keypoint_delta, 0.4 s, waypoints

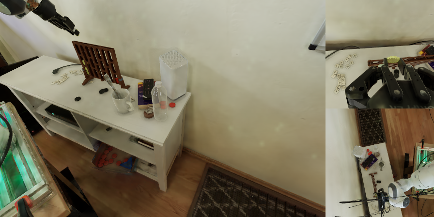R -427 269 804, 35 82 45, 85 -8 -53, 30. Camera 570, -3 70 72, 100 4 0

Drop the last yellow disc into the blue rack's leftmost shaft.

R487514512499496500450504536
